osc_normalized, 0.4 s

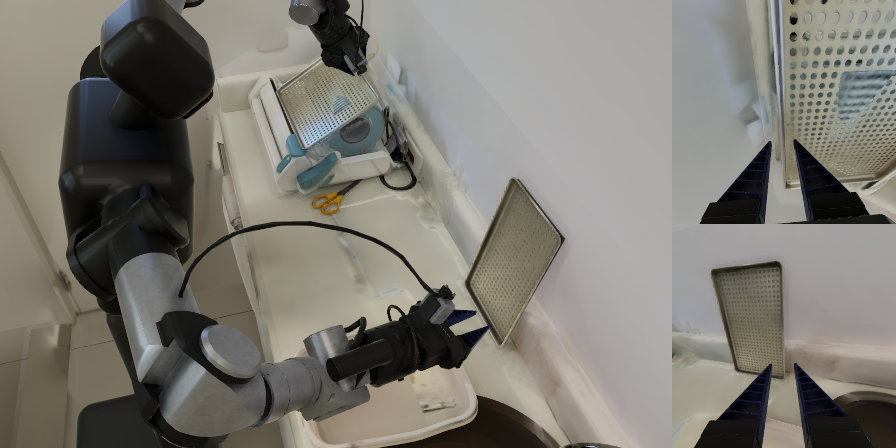R 521 -340 158, 96 25 -12, 25 -97 -4, 33. L 526 419 229, 48 18 -86, -86 -5 -50, 34. Camera 122 -888 997, 18 70 -69, 97 -26 0

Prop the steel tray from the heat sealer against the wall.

[0.000, 0.000, 0.000, 0.000, 0.000, 0.000, 0.35, 0.004, 0.004, 0.004, 0.000, 0.000, 0.000, 0.45]
